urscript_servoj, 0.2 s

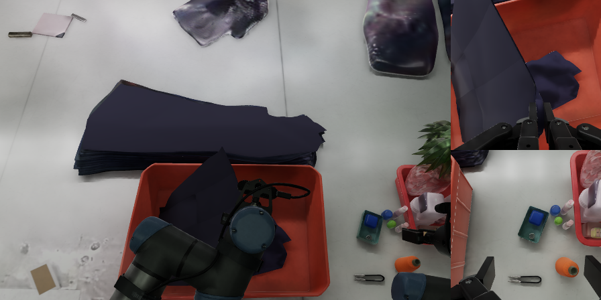R joints -96 -69 -113 -65 95 -9, 420 -459 344, 40 4 -91, 6 -100 -2, 88. L joints -115 -80 -93 -81 97 -15, 395 11 411, 31 -1 -95, -17 -99 -4, 9. Camera 146 52 1277, 47 3 -88, 6 -100 0
servoj([-1.6746, -1.1996, -1.9769, -1.1260, 1.6642, -0.1513]) # right
rq_move(0) # right
servoj([-2.0066, -1.3912, -1.6189, -1.4111, 1.6952, -0.2580]) # left
rq_move(229) # left

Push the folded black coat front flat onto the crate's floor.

servoj([-1.7115, -1.2116, -1.9735, -1.1108, 1.6659, -0.1840]) # right
rq_move(1) # right
servoj([-2.0280, -1.4146, -1.6210, -1.4010, 1.6953, -0.2804]) # left
rq_move(255) # left
